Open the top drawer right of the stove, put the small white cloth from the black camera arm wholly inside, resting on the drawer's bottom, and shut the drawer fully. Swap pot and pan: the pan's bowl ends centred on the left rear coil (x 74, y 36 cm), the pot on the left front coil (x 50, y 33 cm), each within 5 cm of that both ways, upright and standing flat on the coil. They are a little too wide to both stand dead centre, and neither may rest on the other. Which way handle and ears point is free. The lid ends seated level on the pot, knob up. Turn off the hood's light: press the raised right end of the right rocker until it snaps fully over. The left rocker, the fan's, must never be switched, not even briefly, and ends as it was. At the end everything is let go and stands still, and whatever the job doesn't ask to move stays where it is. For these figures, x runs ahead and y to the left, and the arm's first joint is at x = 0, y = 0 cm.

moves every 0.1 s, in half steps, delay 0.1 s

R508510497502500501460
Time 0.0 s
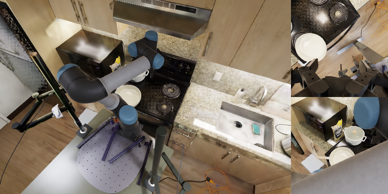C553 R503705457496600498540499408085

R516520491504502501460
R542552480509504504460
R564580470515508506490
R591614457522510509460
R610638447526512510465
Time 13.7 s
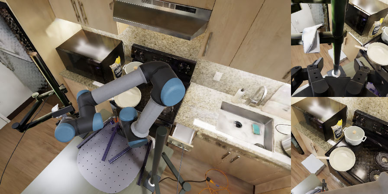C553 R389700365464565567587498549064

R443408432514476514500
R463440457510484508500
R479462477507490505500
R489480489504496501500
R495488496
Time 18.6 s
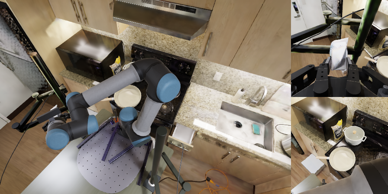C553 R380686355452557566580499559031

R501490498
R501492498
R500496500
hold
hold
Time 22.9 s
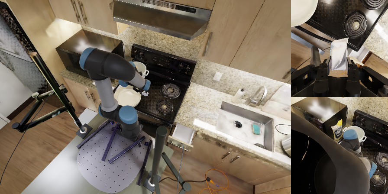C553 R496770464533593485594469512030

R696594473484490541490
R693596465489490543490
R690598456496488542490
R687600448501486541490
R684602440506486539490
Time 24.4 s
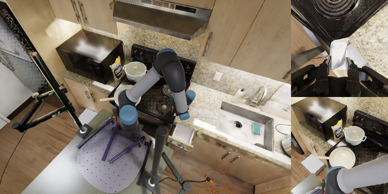C553 R575817436484599501592515536030

R603662393555484507490
R590658400555486503490
R578652408555488498490
R558624426545490496490
R542598444536492497490
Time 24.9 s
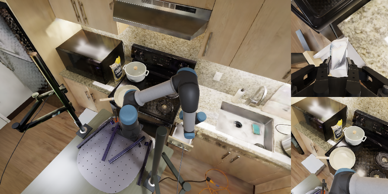C553 R591840421479594525589507546030

R526566463524494499490
R513540477515496500490
R504524489508498501490
R500514496
R498508499
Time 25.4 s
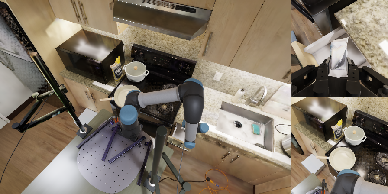C553 R595849415480591536587500549030

R496506500
R496504500
R497502501
hold
hold
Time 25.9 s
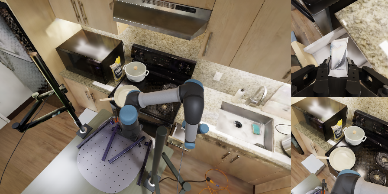C553 R595850415479591537587500549030

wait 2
R499512502
R499526502
R497560507
R496592511
R495618513
R494634515
R494628515
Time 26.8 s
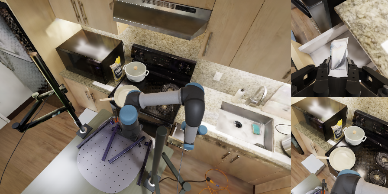C553 R594860416479590537587500549030

R495618513
R496596509
R497576507
R499552504
R499532504
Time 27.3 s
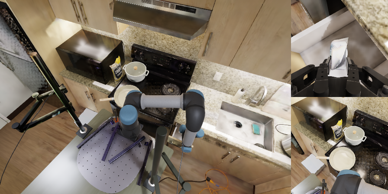C553 R594876418479591537587500549030

R499516502
R499508502
hold
hold
hold
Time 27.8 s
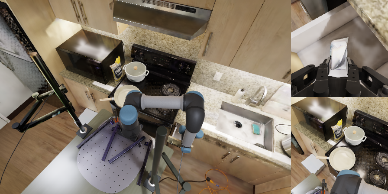C553 R593879418479591537587500549030

hold
hold
R500498500500500500518
R500498500500500500518
R500498500500500500518
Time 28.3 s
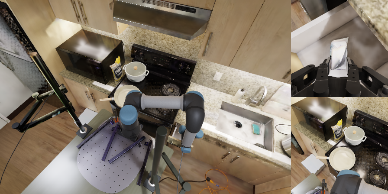C553 R594879418479591537587500549030

R500498500500500500518
R500498500500500500514
hold
hold
hold
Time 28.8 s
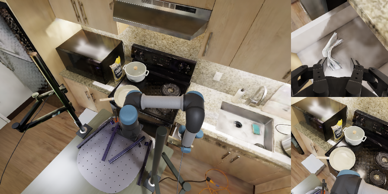C553 R593879418479591537587500549048

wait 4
R501488496
R500476494
R501442486
R501410477
R497386449504504501460
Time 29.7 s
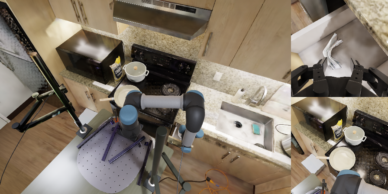C553 R594876418479591537587500549048

R494370424510506502460
R485384382517512505460
R477404348525516508490
R468440321534522512466
R462470306540526514479
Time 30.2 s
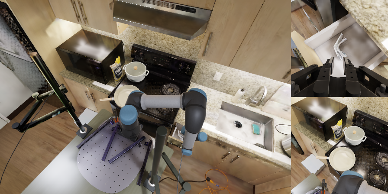C553 R593859405479588543589499545015

R457526317543530515491
R454572331547532517492
R452624367547532517500
R450662398545532516500
R465666452540526514500
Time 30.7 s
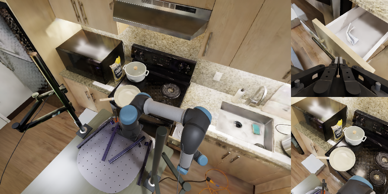C553 R587864379480574564595499530001

R479660498532522511499
R493624527523514507499
R502590544514510503499
R502556538508506501499
R500534528
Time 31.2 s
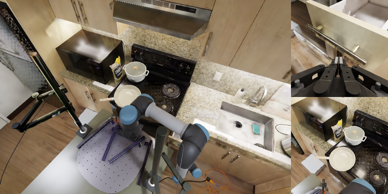C553 R585884377484563576598500520001

R500520517
R498512510
R498508506
R496506505
R497504503
